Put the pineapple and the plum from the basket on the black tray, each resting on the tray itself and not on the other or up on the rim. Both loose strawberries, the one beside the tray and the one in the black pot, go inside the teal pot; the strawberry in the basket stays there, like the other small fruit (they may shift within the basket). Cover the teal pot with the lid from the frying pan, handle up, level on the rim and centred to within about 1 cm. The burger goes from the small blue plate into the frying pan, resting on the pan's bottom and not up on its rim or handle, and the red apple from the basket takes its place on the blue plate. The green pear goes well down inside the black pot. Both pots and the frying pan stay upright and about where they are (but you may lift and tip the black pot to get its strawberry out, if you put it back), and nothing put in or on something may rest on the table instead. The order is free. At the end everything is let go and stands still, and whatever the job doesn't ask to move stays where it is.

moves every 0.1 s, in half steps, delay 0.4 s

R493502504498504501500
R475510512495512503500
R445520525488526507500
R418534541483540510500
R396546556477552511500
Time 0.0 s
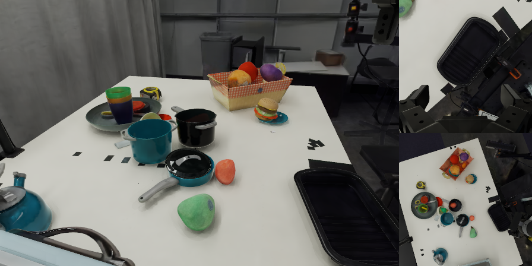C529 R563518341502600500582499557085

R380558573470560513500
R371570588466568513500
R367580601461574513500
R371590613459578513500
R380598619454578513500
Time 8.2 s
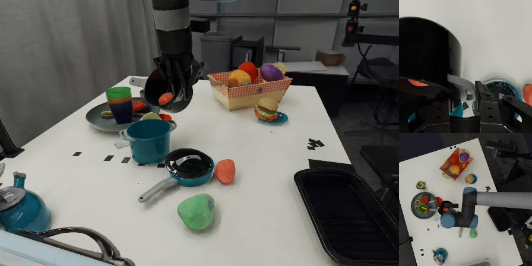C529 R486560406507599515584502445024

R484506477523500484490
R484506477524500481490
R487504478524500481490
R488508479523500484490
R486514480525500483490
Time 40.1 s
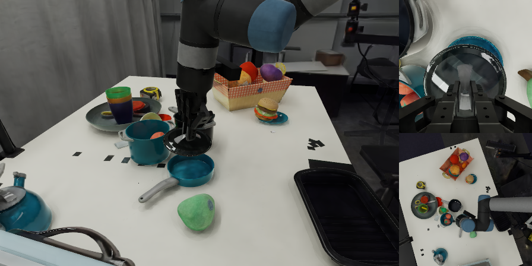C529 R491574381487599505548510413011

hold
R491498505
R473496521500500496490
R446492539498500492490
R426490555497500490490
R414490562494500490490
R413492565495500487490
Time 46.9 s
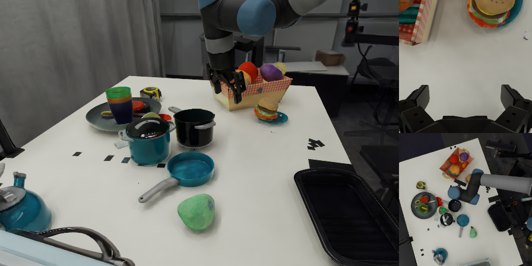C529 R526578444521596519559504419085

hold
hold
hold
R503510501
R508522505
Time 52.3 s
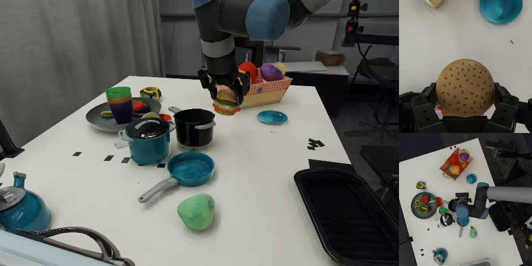C529 R516570421519593532588499452062

R433468363500464500490
R472484437500484500490
R493494483
hold
hold
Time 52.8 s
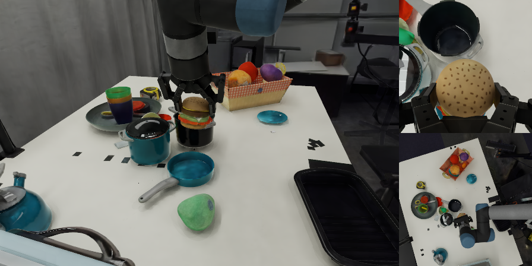C529 R494562385507593537599500483062

hold
R501510502
R501522502
R502534499
R502538499
R502540499
R503540501
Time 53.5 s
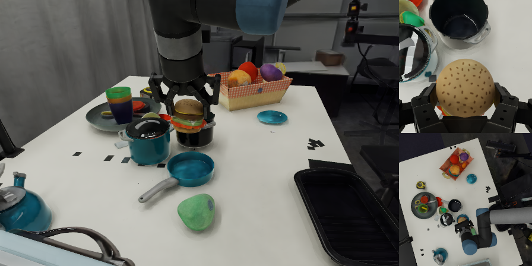C529 R492562380505593537599500487062

R503536501
R504536500
R502538499
R503542498
R503542501
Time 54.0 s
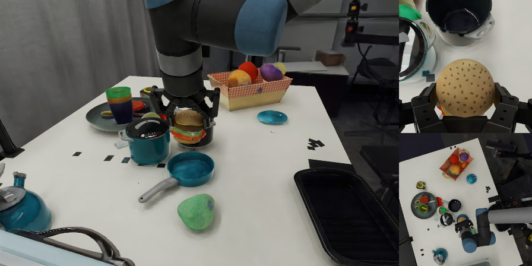C529 R492568380505593537599500487062

R504542500
R504542500
R503538498
R503538498
R503538498
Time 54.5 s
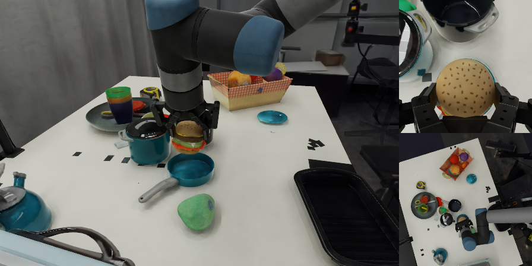C529 R492575380505593537599500487062

R504542500
R504540500
R504540500
R503536498
R503534498
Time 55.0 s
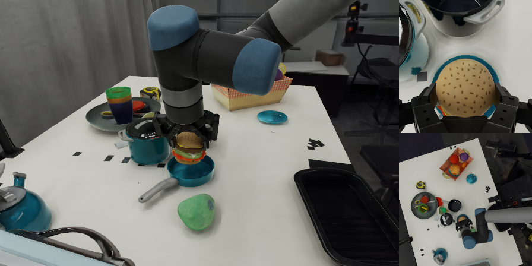C529 R492582380505593537599500487062

R504528500
R504526500
R504522500
R503518498499500498519
R503512498499500498519
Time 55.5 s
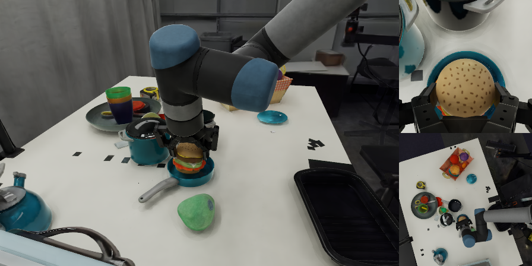C529 R492589380505593537599500487062

R504508500499500498519
R504508500500500500513
R504508500
R502506499
hold
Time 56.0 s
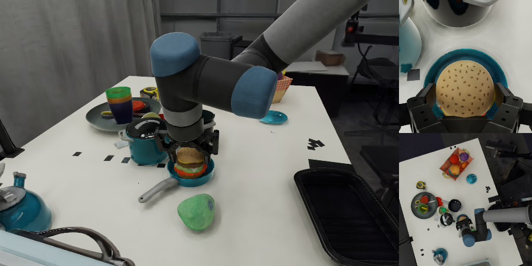C529 R492591380505593537599500487074

hold
hold
hold
hold
hold
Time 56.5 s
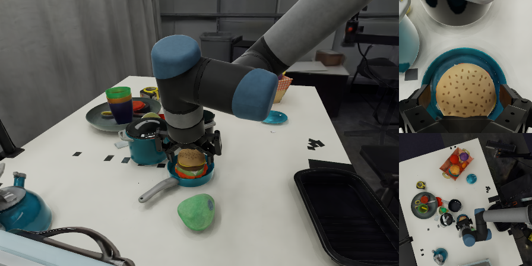C529 R492592380505593537599500487081

R500488500
R500476500
R500470500
R498468501
R498464501
R497466502
R497476502
R497488502
R498490501
R498492501
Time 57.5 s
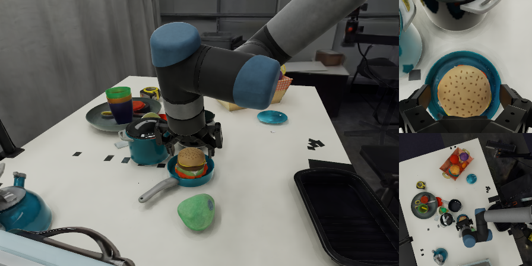C529 R493587380505593537599499487081

R498492501
R498494501
R498494501
R498496501
hold
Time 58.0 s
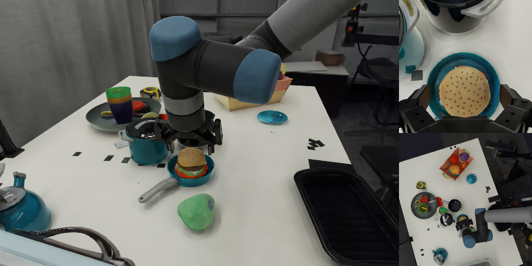C529 R492585380505593537599500487081

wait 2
R498500492499502498500
R492504470492506495500
R486508436485514490500
R484510405480520486500
R488508382477526481500
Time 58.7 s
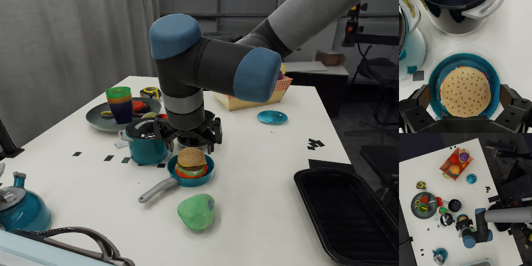C529 R492585380505593537599500487081

R495502373478528478500
R503494371480530474500
R510488383485526474500
R513488404490522478500
R510494438494514485500
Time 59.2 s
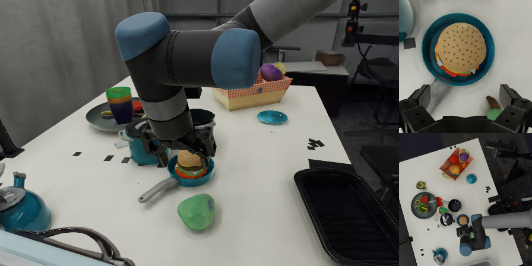C529 R490585363518596523596488475081

R505500469498506492500
R501504490
R501506497
R501506497
R501506497
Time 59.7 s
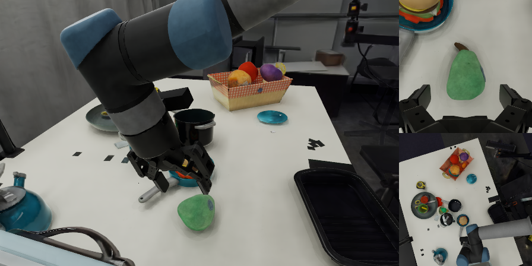C529 R492582342536593510587471461081

R502504499
R500504500
hold
hold
hold
hold
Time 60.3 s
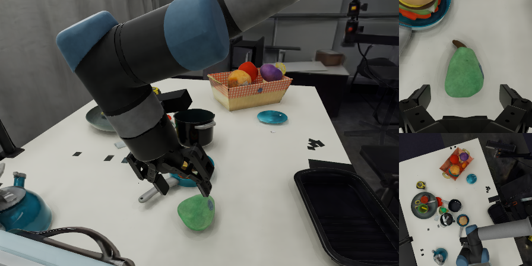C529 R492582341536593509587470461081

R505510501
R509522504
R514530504
R514532504
R511526503
R512526505
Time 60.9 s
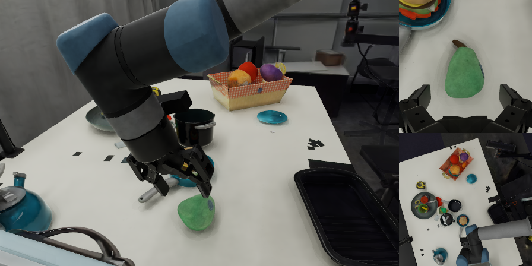C529 R492583341536593510587470461081

R513528506
R517534506
R516534504
R514526504
R509518504
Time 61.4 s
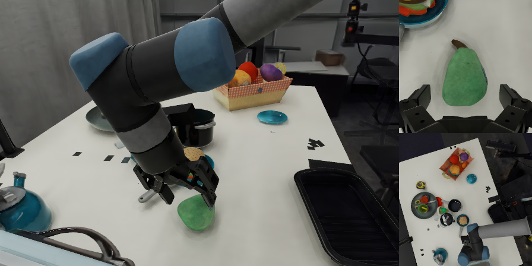C529 R494589341536593510587470461081

R506514503
R506510503500502500460
R505506501500502500460
R504502502500500500460
R501500502500500500460
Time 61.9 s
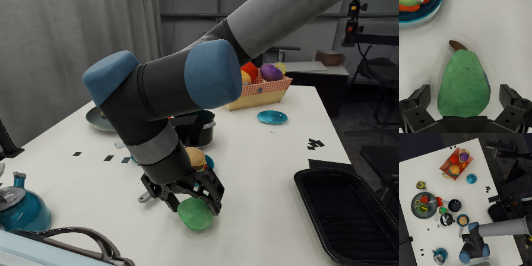C529 R496594342536593510587470461081

R501500502500500500460
R503500501500500500460
R503500501500500500460
R501500502500500500460
hold
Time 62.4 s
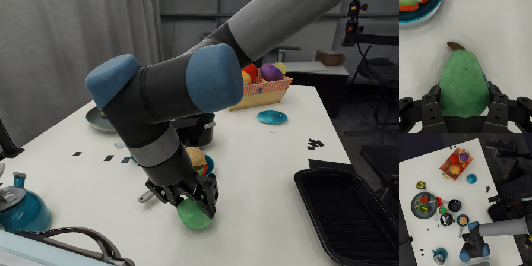C529 R497595342536593510587470461046

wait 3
R500486500
R500474500
R500466500
R497466499
R497464499
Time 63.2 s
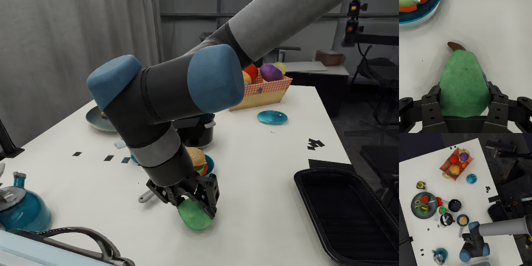C529 R497595342536593510587470461046

R496462500
R497466499
R497468499
R498466501
R497462499
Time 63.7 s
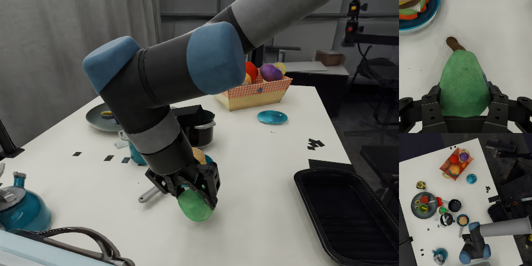C529 R497589342537593510587470461046

R497462499
R497464499
R497464499
R497466499
R497478499
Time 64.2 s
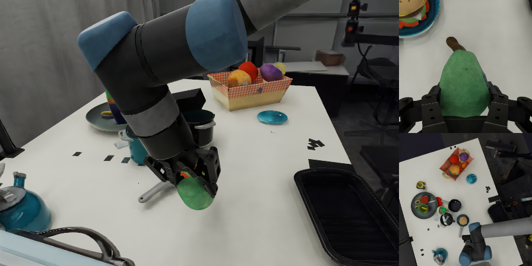C529 R497582342537593510587470460046

R497490499
R497496499
R497496499
hold
hold
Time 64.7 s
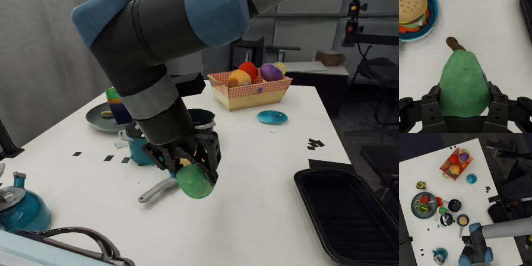C529 R497576342537593510587470460046

hold
R494498517498506504490
R481492562492522514490
R466480631485544530490
R456462698482562545490
R462446747481570555490
R480432769483572559490
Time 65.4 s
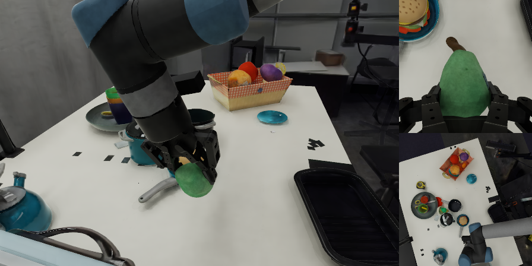C529 R496575344535593508586471459046

R502426763489564555490
R518430724492552546490
R521450650497532530490
R514474571499516514490
R504492519
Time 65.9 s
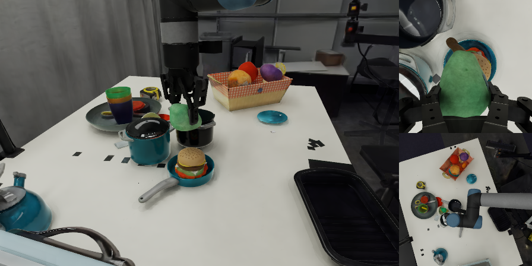C529 R489565391497599487565492424046

hold
hold
hold
R500514500
R500526500
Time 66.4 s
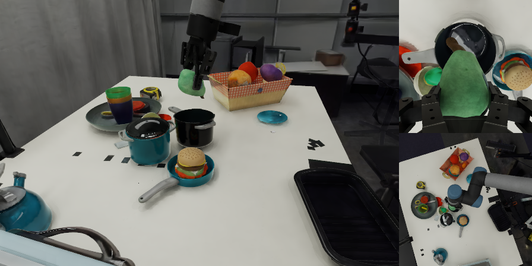C529 R492557416477597487549500413046

R500536500
R500538500
R500540500
R500542500
R499542498
R499534498
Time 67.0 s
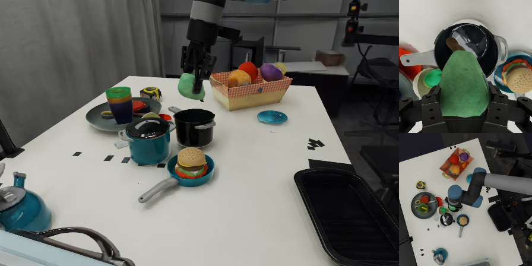C529 R492560416477597488549501413046

R501534497
R501538497
R502544496
R501544497
R502532496
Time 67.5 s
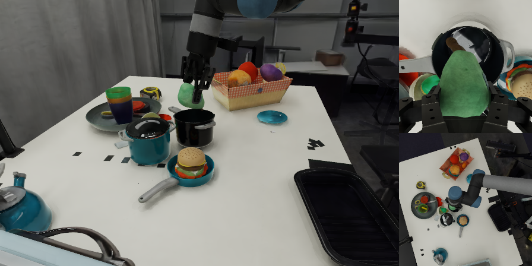C529 R491566417477596488549501413046

R501534497
R502534496
R501540497
R502536496
R501534497
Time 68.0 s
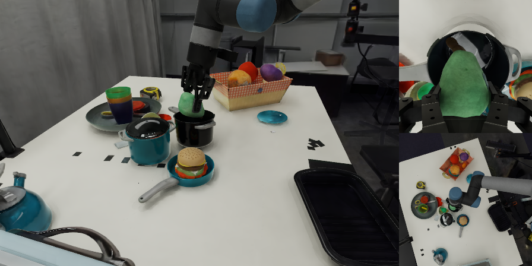C529 R491573417477596488549501413046

R502524496
R502522496
R502520496
R501518497499498498517
R501512497497498499517
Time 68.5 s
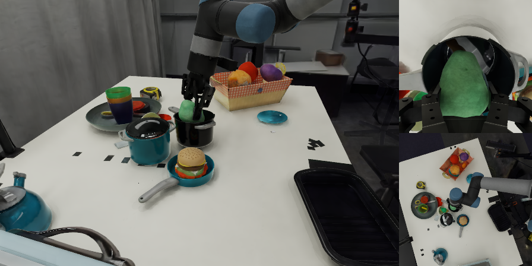C529 R491579417477596488549501413046

R501510497497500499517
R502508499499500498511
R502508499
R502508499
R501506497
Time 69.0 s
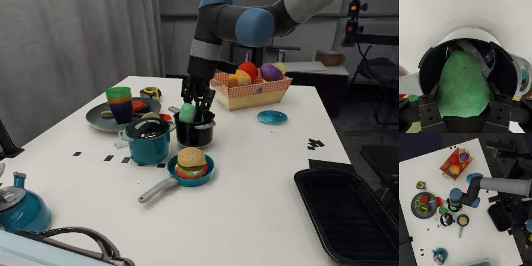C529 R491581417477596487550501413058

hold
hold
hold
hold
R500488500
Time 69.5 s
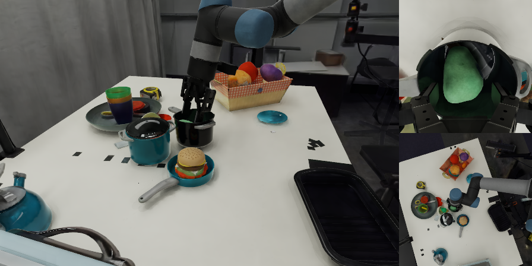C529 R492581416478597487550500413063

R500476500
R500472500
R498468501501500502521
R498464501501500502521
R499464503501500502519
R499476503500500500508
R498486504
R498490504
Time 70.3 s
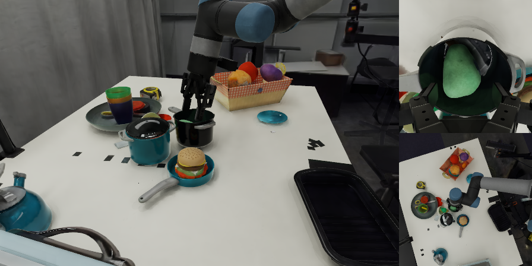C529 R492578416478597487550500413071

R499492503
R499494503
R499494503
R498494501
R500496500
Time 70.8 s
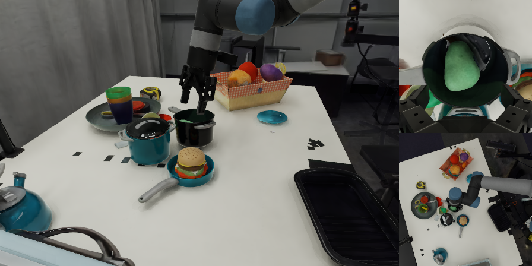C529 R492575416478597487550499413084

hold
hold
hold
hold
R505500509502504499500
R517504529505510492500
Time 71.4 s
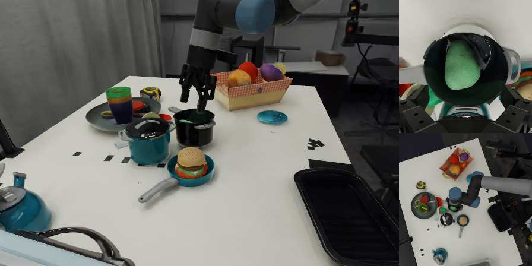C529 R492574416478597487550500413085

R535508560510520482500
R558510591516530472500
R577510615521540465500
R595504634527546459500
R607494646532550456500
R618480653536552455500
R624468652541554455500
R625458645543552459500
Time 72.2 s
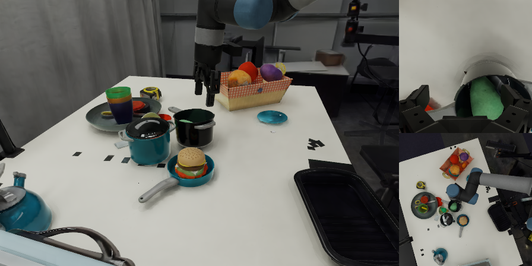C529 R503575434494600501531503405085

R620448633544550460500
R612442620543544466500
R598442603542538468500
R581448582536530474500
R560460562527522479500
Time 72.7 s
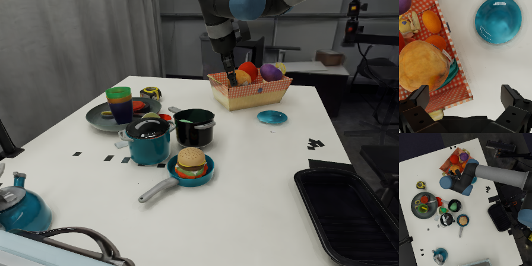C529 R529567467533591526496529404085

R538476538516512488500
R517494518506506494500
R505504504
R501506502
R503508501
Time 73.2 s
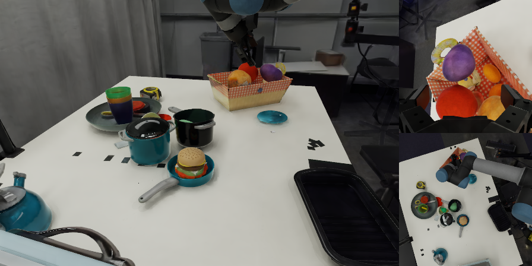C529 R548554487558572538483556419085

R503508501
R501508502
R500506500
R500504500
hold
hold
